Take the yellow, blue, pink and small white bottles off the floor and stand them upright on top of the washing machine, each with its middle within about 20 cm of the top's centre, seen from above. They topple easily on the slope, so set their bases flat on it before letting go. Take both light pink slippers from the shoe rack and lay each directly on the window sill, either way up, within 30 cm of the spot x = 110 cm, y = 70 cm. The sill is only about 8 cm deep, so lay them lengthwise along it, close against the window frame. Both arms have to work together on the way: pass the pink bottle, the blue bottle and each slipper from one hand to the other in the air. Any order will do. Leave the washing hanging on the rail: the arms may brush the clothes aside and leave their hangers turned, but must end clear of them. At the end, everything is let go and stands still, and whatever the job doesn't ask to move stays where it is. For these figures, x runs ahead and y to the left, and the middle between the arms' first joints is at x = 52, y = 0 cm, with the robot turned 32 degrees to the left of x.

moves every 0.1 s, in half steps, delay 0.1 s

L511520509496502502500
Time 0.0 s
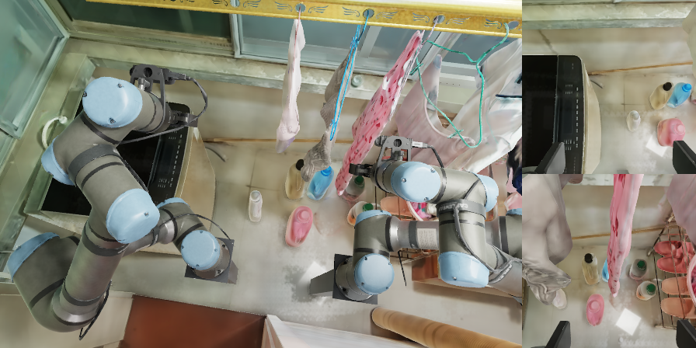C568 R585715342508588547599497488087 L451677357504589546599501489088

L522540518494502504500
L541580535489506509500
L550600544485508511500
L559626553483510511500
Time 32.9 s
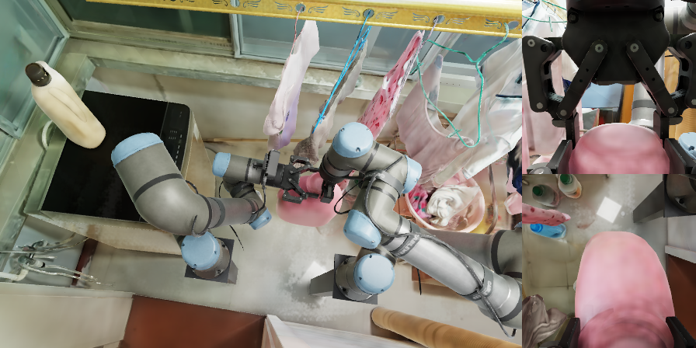C568 R554733334500600500483500402073 L553728334598500481481500402077

hold
hold
hold
hold
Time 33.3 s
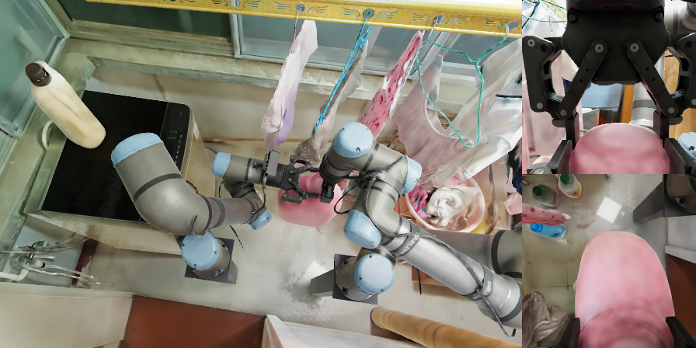C568 R554733334500600500483500402073 L553728334598500481481500402077

hold
hold
hold
hold
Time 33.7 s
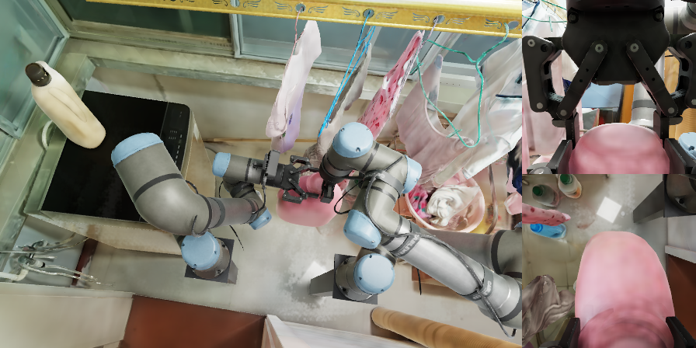C568 R554733334500600500482500402073 L553728334598500481481500402077

hold
hold
hold
hold
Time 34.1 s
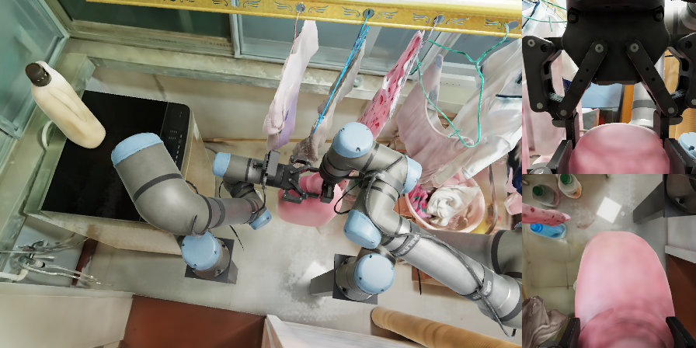C568 R554733334500600500482500402073 L553728334598500481481500402077

hold
hold
hold
hold
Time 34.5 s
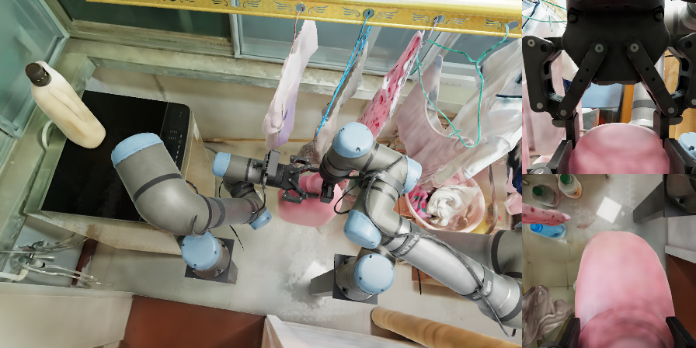C568 R554733334500600500482500402073 L553728334598500481481500402077

hold
hold
hold
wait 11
R500500500500500500515
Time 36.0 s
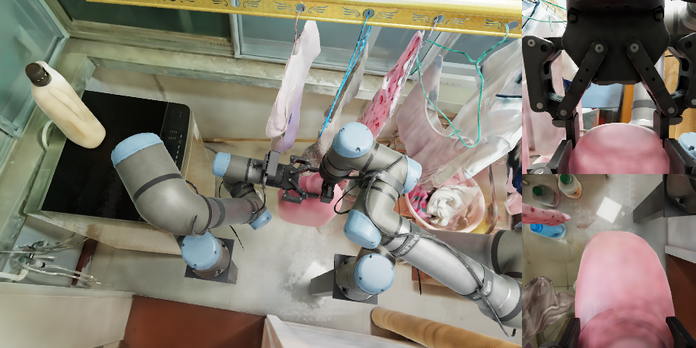C568 R554733334500600500482500402073 L553728334598500481481500402077

R500498500500500500515
R500498500500500500515
R500498500500500500509
R500490502 L478502504
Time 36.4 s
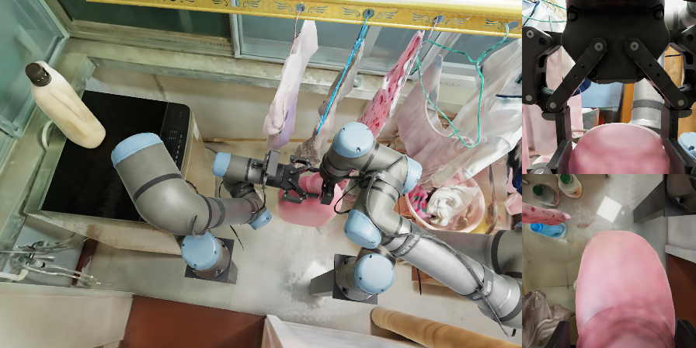C568 R554733334500600500482500402087 L553728334598500481481500402077

R500480504 L456502508
R500472506 L435498515
R500470506 L429492518500498500490
R500470504 L411482536498486502490
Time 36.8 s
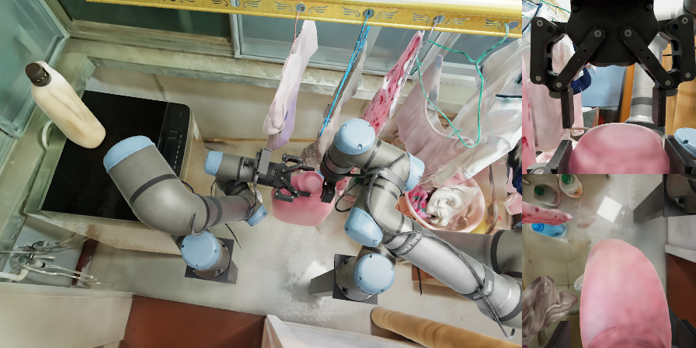C568 R554729335500600500483500402087 L545728336598500481481500402077

R500472504 L394472547496476502490
R494506502500494496500 L375458565494462502490
R488540503499488490500 L369452569494456502490
R476592504499476482500 L363448572496448500490
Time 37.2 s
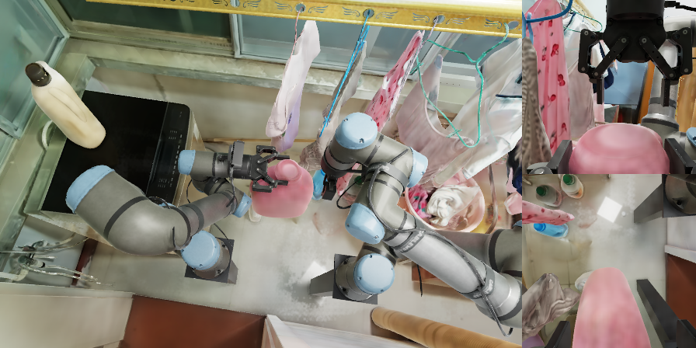C568 R554726335500600500483500401087 L529724343600501493493498400077

R472618504498468478500 L361450570500444498490
R469644509500460476500 L361452568502440498490
R469650511500458476500 L359452568504438498490
R471658518502458476500 L358452560506438498490
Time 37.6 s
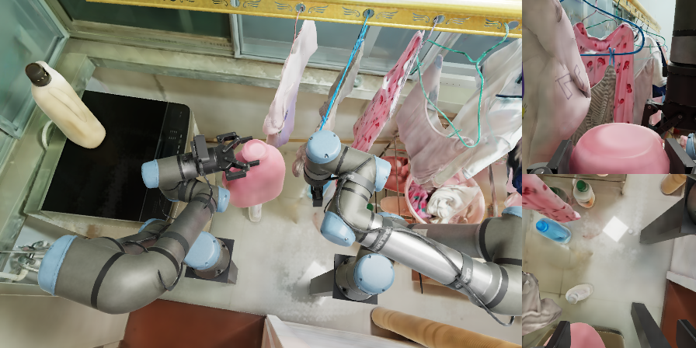C568 R549745336512599501501501400087 L504715356596501527527496404077

R476658522502458476500 L358454558508436497490
R482658530504456476500 L357456548510436497490
R487656533504456478500 L357458544510436497490
R495656541504456478500 L352462534510436497490
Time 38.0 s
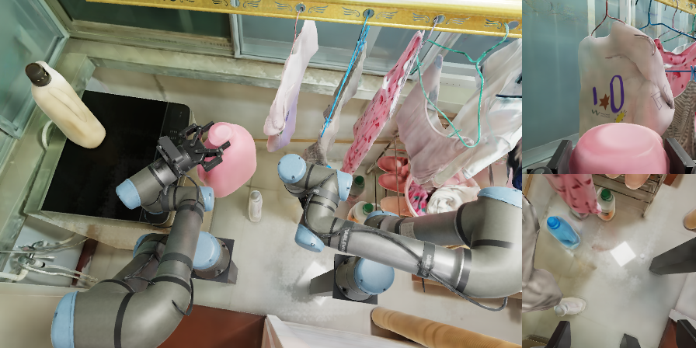C568 R544773340526596508528500404087 L479707366578498562562499422077

R504654546502456480500 L350462531508436497490
R513650555500456480500 L344464525508436499490
R519648561498458480500 L341464521508436499490
R530644570498462478500 L338466511508438499490
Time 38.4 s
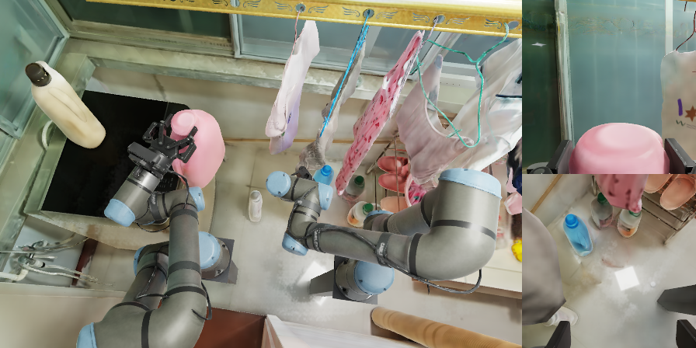C568 R544804349535592519556496417087 L448700373543492590590501457077

R536640573496464478500 L338466507506438500490
R545632583492468479500 L335468500504440500490
R549628586490472479500 L337470497504440502490
R554622594488478481500 L337472490502440502490
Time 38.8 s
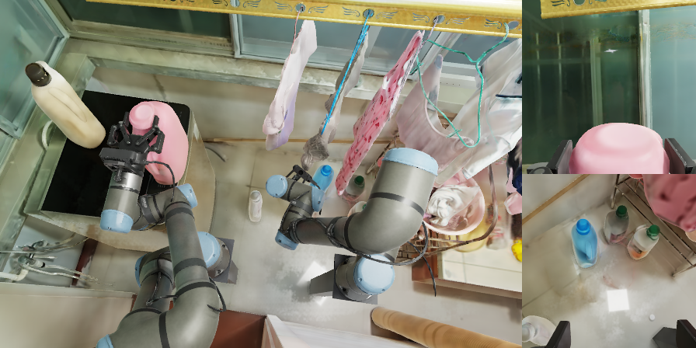C568 R550828363541588525571485432087 L419695374506489599600502494077

R552618596487482483500 L338472487502440502490
R555612602481488492500 L336474480500442500490
R557608606478490496500 L336476478500444500490
R561604607476494504500 L337480471498444500490
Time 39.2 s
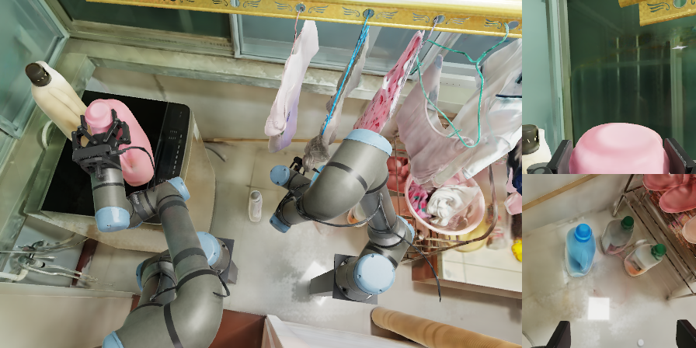C568 R559849381546586521577473442087 L389690372470489595595502531077

R563604607476494506500 L339484471496442500490
R565606603477496510500 L339492465496442500490
R564608599477496512500 L338496463496442498490
R566610595481498518500 L348516462496446498490
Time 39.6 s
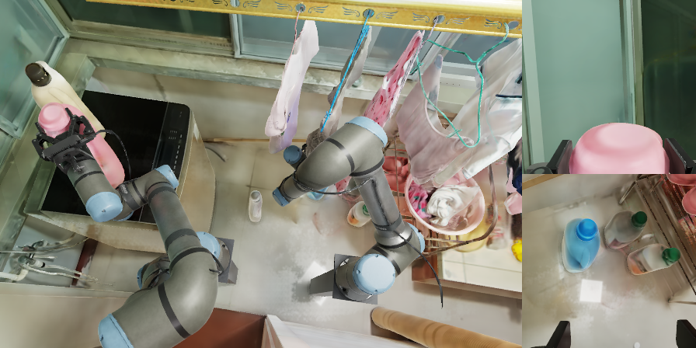C568 R570868400542590510580469449087 L360688366438491578578503562077

R570612591484498521500 L360528463496450500490
R575614586486498527500 L402552474496464500490
R579614584486498529500 L435558485498478500490
R581614580491498533500 L476562496500494500490
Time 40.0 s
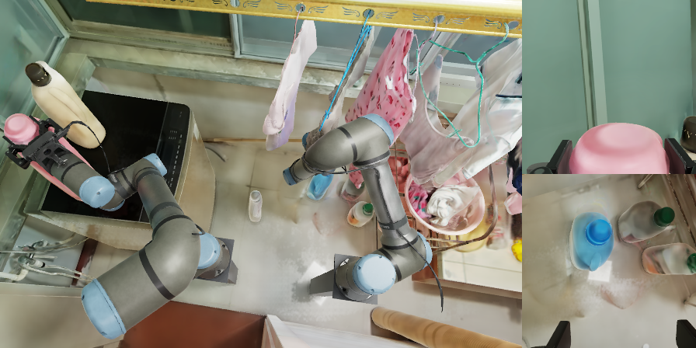C568 R582887417528596501585476453087 L338695361419493558558505581077

R581616576493498533500 L490558499
R576622572497498532500 L502534500
R572626570500496528500 L500514500
R559624559502496520500
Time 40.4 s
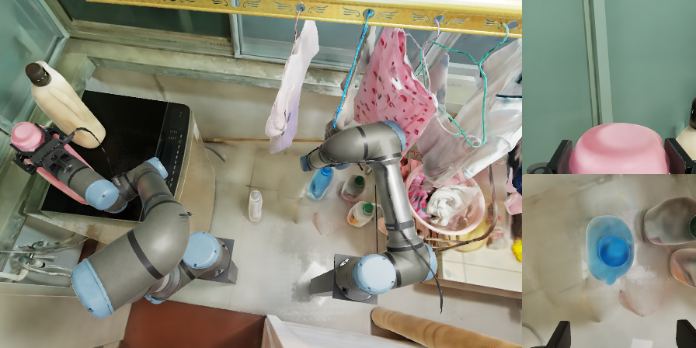C568 R596908431508600498589492455087 L335704360418493557557505582077

R546620548503496514500
R524596524500498506500
R512578505
R501540494
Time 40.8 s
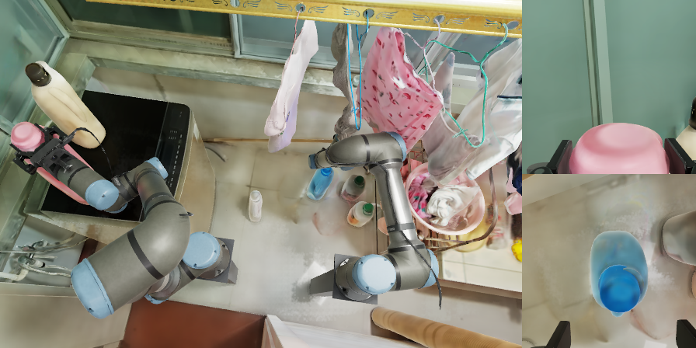C568 R603927440500600500590500456087 L335704360418493557557505582077

R502520496
hold
hold
hold
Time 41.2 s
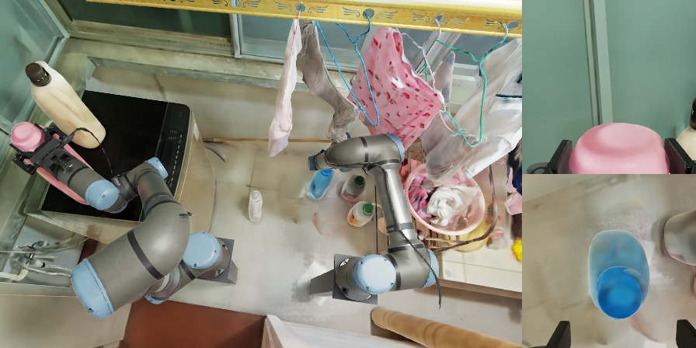C568 R603931439500600500590500456087 L335703360418493557557505582077

hold
hold
hold
L500502500
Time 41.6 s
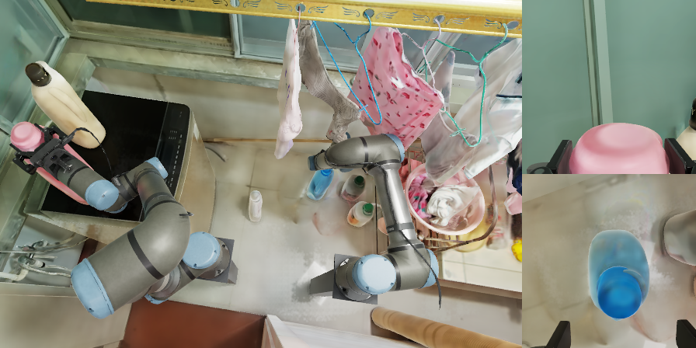C568 R604931439500600500590500457087 L335703360418493557557505582077

L500504500
L500506500
L500508500
L500508500
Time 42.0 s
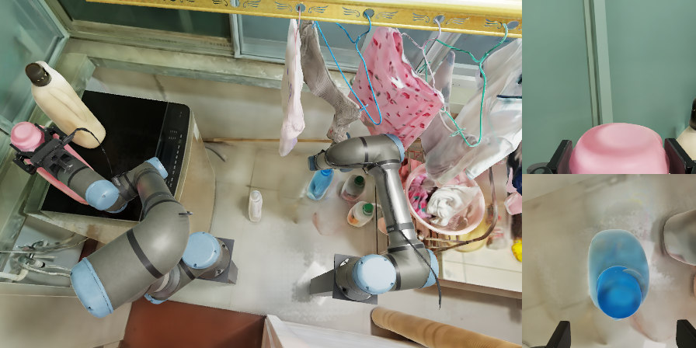C568 R604931439500600499590500457087 L335704360418493557557505582077

L500508498
L500508498
L500508498
L500508500
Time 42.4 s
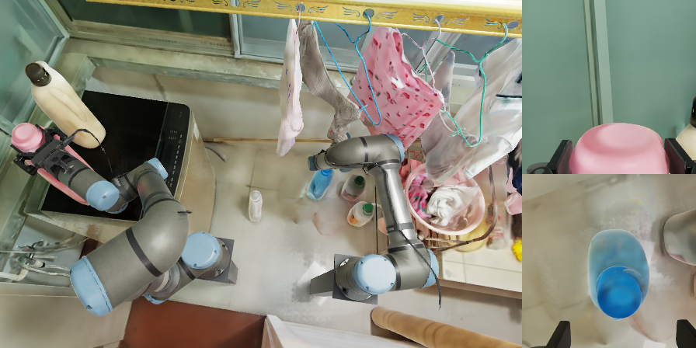C568 R604931439500600499590499457087 L335705360418493557557505582077

L500508500
L500508500
L500508500
L500508500
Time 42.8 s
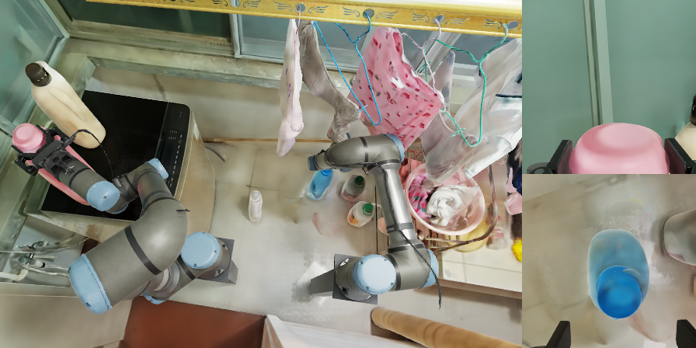C568 R604931439500600499590499457087 L335706360418493557557505582077

L500508500
L500508500
L500508498
L500506498
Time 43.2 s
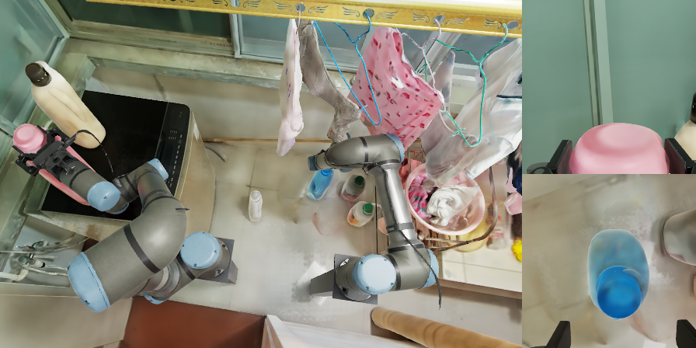C568 R604931439500600499590499457087 L335707360418493557557505582077

L500506498
L500506500
L500508500
L500508500
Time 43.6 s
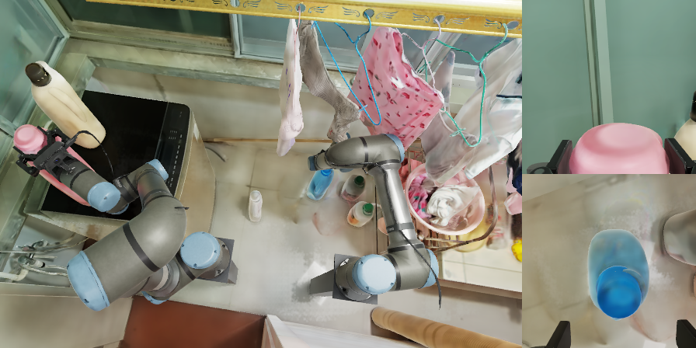C568 R604931439500600499590499457087 L335707360418493557557505582077

L500508500
L500506500
L500500500
hold
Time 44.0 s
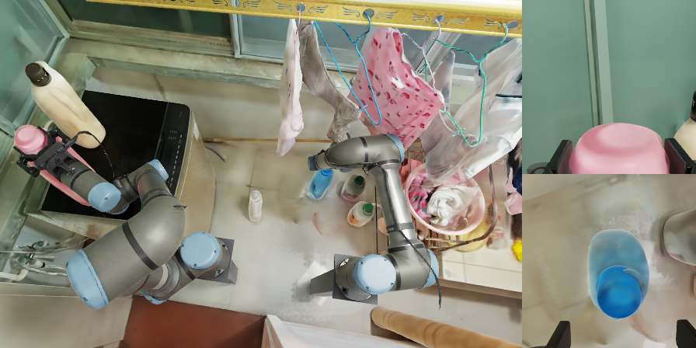C568 R604931439500600499590499457087 L335708360418492557557504582077

hold
hold
hold
hold
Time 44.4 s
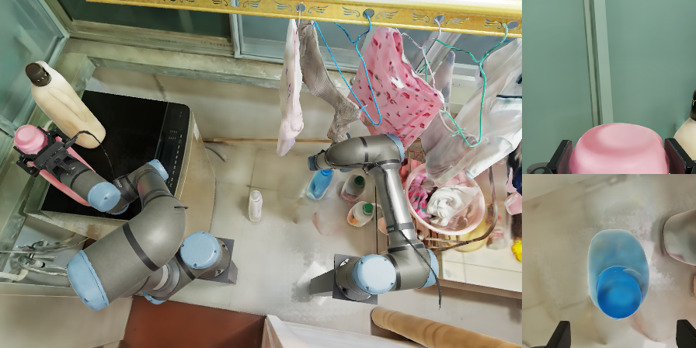C568 R604931439500600499590499457087 L335708360418493557557505582077

hold
hold
hold
hold
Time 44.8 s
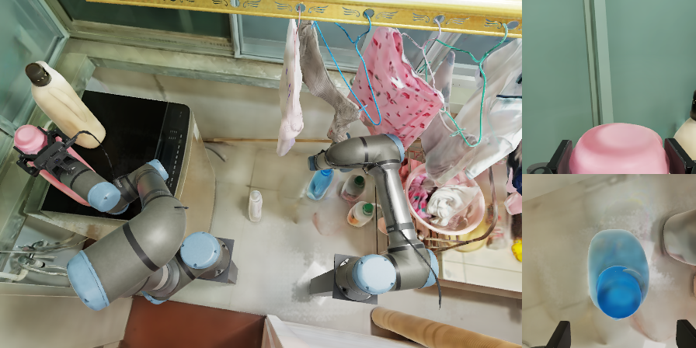C568 R604931439500600499590499457087 L335708360418493557557505582077

R500520500
R500538500
R500560502
R500564504502498500500
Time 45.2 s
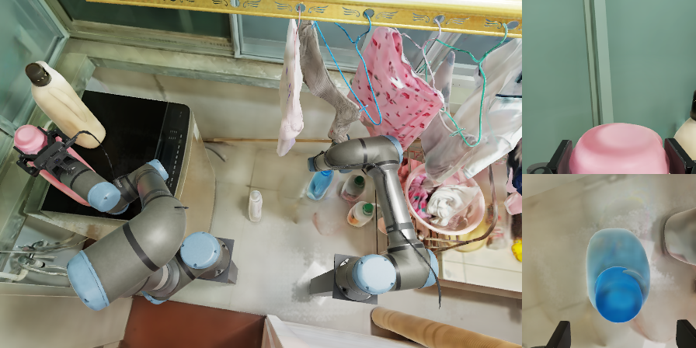C568 R604935439500600499590499457087 L335708360418493557557505582077

R502560504
R502552502
R500542502
R498538502
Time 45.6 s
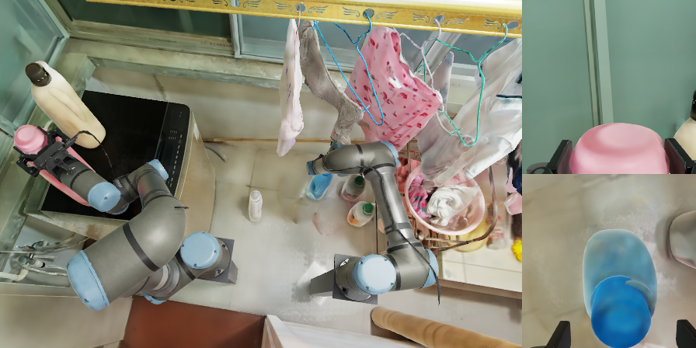C568 R604946439500600500590500457087 L335708360418493557557505582077

R498522502
R498510502
R500500502500500500460
R498498502500500500460
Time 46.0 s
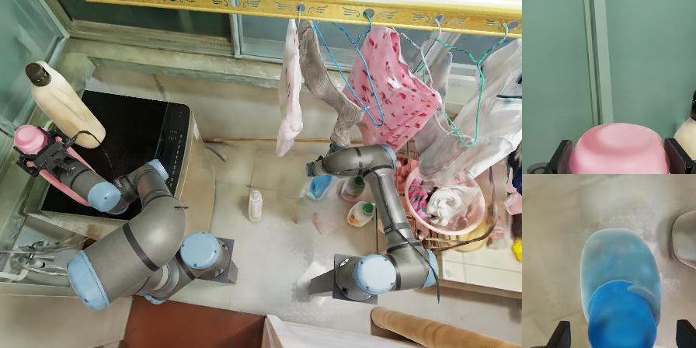C568 R604950439500600500590500457087 L335708360418493557557505582077

R498498502500500500460
R500498502500500500460
R500498502500500500460
R500498502500500500460
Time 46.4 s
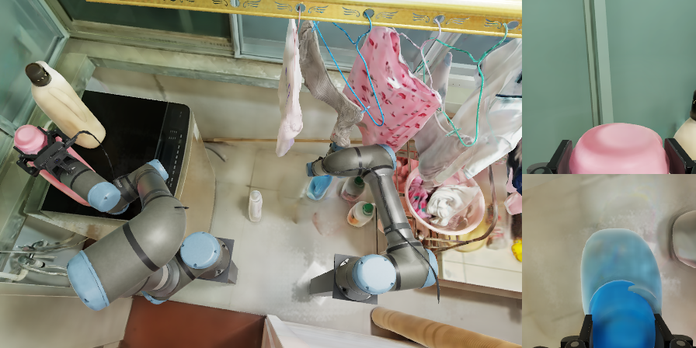C568 R604950439500600500590499457050 L335708360418493557557505582077

R500498502500500502460
R500498502500500502460
hold
hold
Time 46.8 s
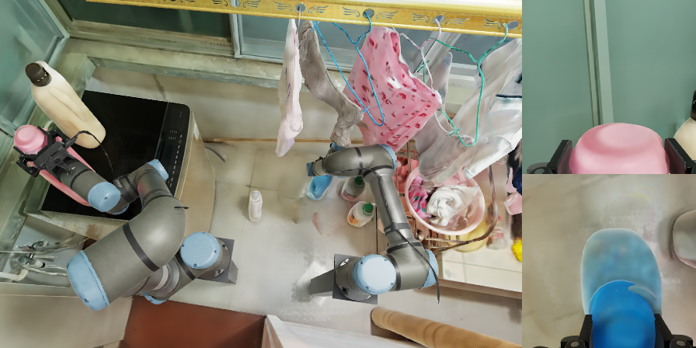C568 R604950439500600500590500457050 L335708360418493557557505582077

hold
hold
hold
hold
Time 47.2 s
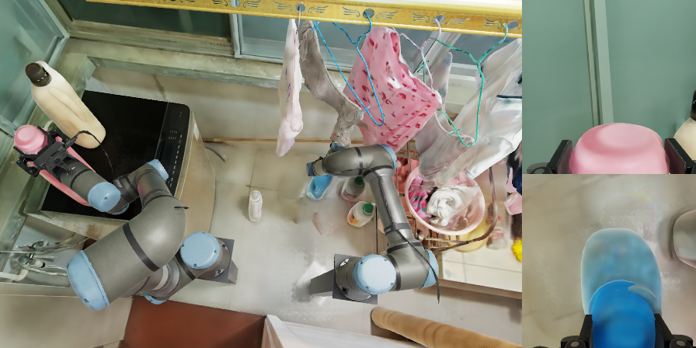C568 R604950439500600500590500457050 L335708360418493557557505582077

hold
hold
hold
hold
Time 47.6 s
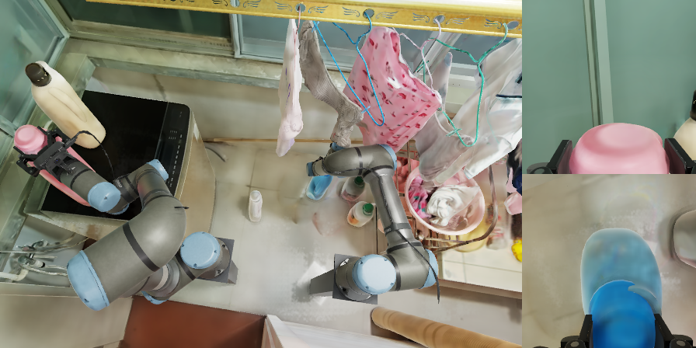C568 R604950439500600500590500457050 L335708360418493557557505582077

hold
hold
hold
hold
R500478498 L500500500502500502514
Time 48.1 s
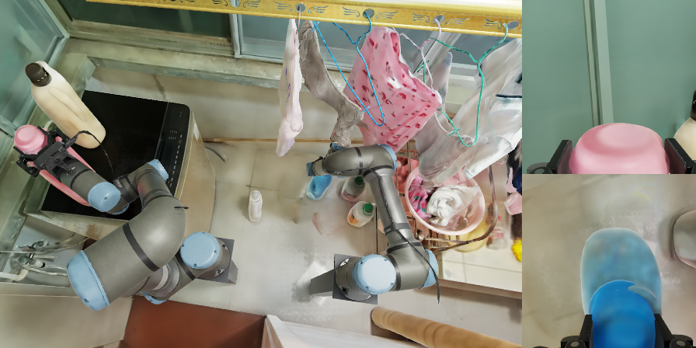C568 R604950439500600500590500457050 L335708360418493557557505582077

R500456498 L500500500502500502511
R500430496 L500500500500500500511
R500424498 L500502500498500498508
R484412475498504500490
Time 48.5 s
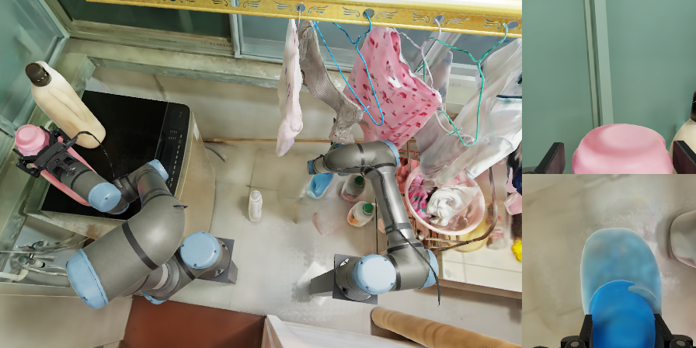C568 R604941439500600500590500457050 L335708360418492557557505582088

R468406456496506500490
R444396426496510498490
R433392419496510496490
R422390410497510492490
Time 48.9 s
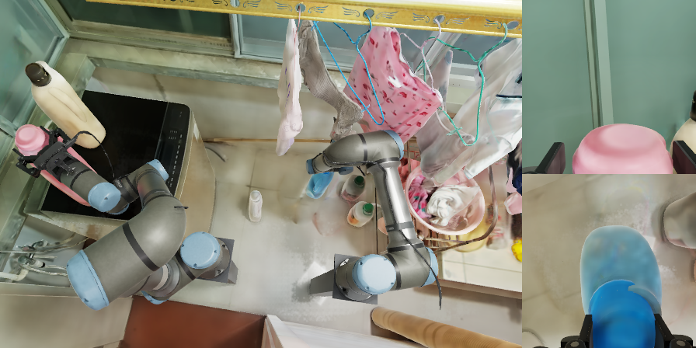C568 R597924431500600498589499454050 L335708360418492557557505582087

R420392412497510490490
R418394410499510486490 L521502486
R418396410501510484490 L540504473
R420396410503508484490 L563504461
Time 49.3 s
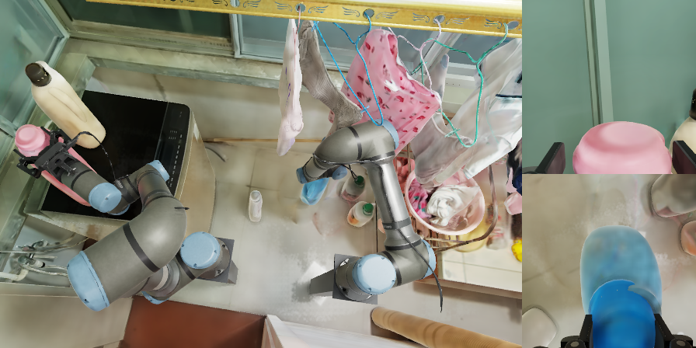C568 R583904415506600497585493448050 L337708359418493557557505582087

R422396408505508486490 L569502458502502502500
R424394406505510490490 L595492484504520504500
R426394406507510493490 L615484510507538507500
R430394403508512497490 L638474545509556509500
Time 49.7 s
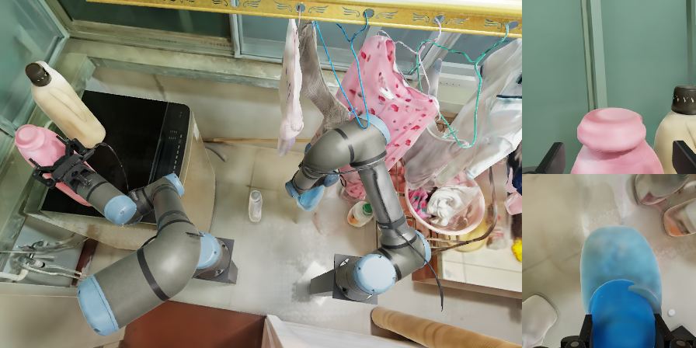C568 R570888400514599498582488444050 L348709353420492559559504581087

R432396401508512499490 L643472558511560509500
R431398397508514499490 L648470566509564507500
R429398398508514501490 L650472566508564505500
R431398397508518501490 L653476559506564505500
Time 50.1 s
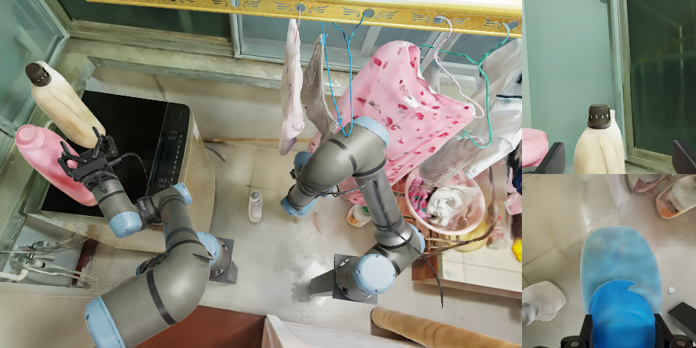C568 R555867380515599502577490437050 L377703364451483586586504550087

R500500500500500500490 L500500500500500500500
R500500500500500500490 L500500500500500500500
R499504514 L477502492500492500500
R506514505 L544492518502518502500
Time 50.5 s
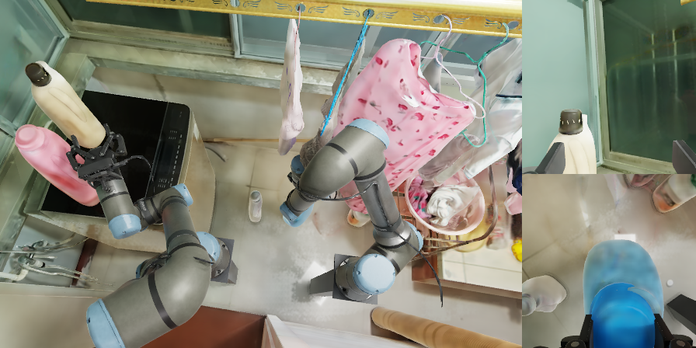C568 R554865378515599502577490436049 L384702367461482590591504540087

R504504498
R504504498
R504504498
R504504498
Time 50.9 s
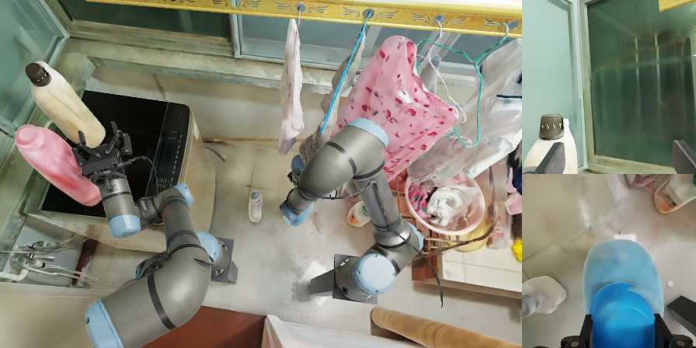C568 R554866378515599502577490437049 L387702369465482592593504536087

R504502498
hold
hold
hold
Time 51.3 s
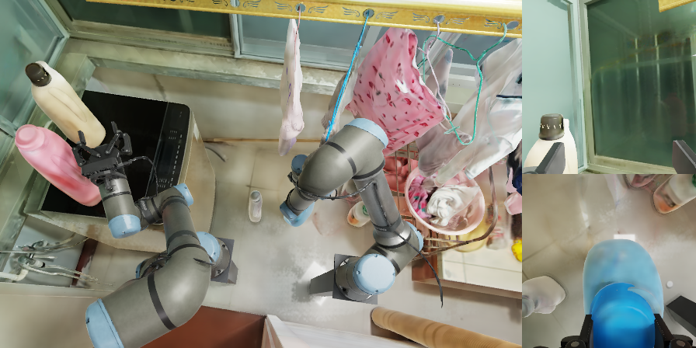C568 R554866378515599502577489437049 L387702369465482592593505536087

hold
hold
hold
hold
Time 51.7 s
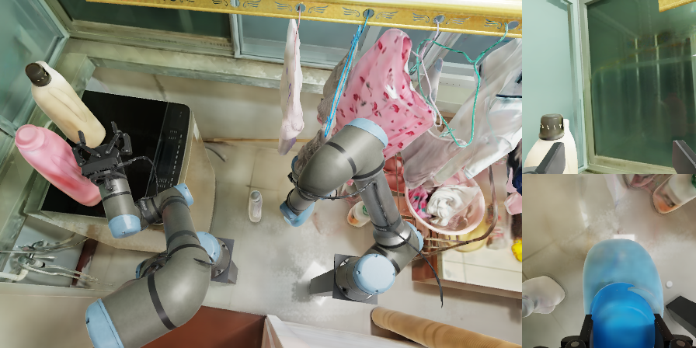C568 R554867378515599502577489437049 L387702369465482592593505536087

hold
hold
hold
hold
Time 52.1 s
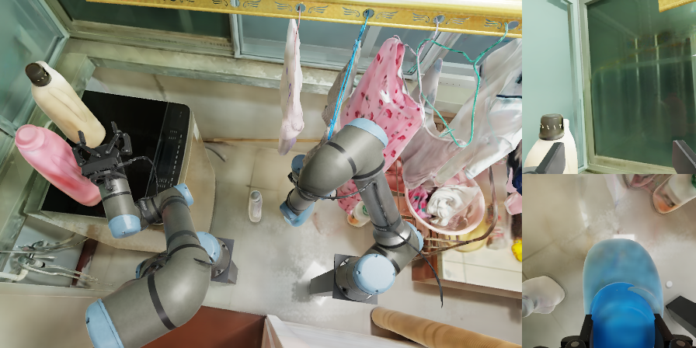C568 R554867378515599502577489437049 L387702369465482592593505536087

hold
hold
hold
hold
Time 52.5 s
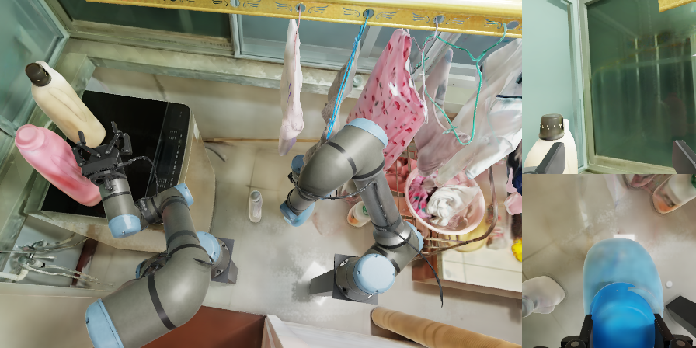C568 R554867378515599502577489437049 L387702369465482592593505536087

hold
hold
hold
hold
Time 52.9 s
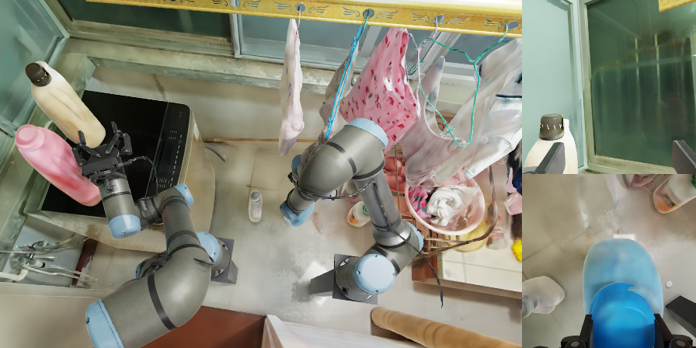C568 R554867378515599502577489437049 L387702369465482592593505536087

hold
hold
hold
hold
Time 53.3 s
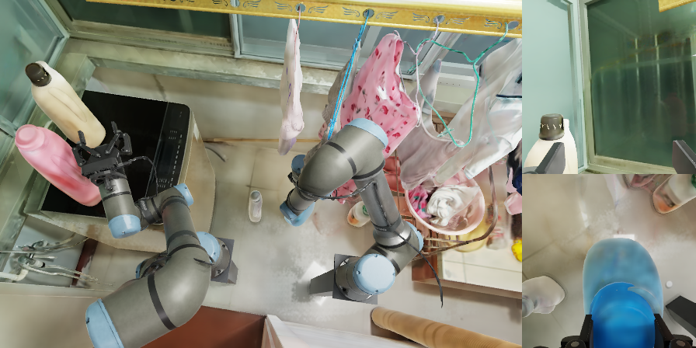C568 R554867378515599502577489437049 L387702369465482592593505536087

hold
hold
hold
hold
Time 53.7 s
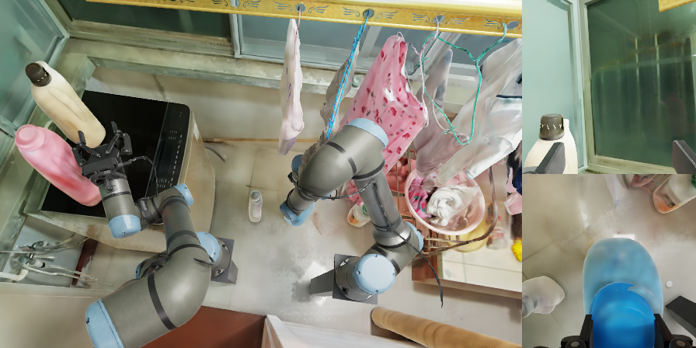C568 R554867378515599502577489437049 L387702369465482592593505537087

hold
hold
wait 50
R490504481
R483506461
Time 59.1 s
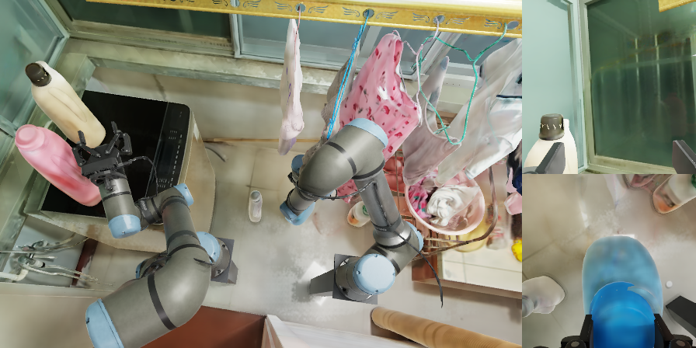C568 R554867378515599502577489437049 L387702369465482592593505537087

R475508442
R475510438
R472510434
R470510434500502502490
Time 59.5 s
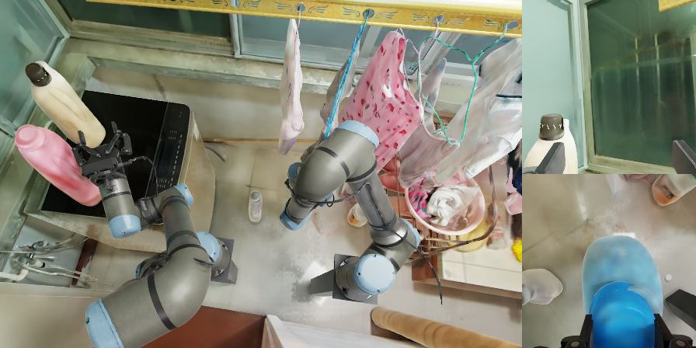C568 R550867369515599502577490437049 L387702369465482592593505537087

R460502431499510510490
R450496426498516518490
R441490423498520522490
R441490423498520520490
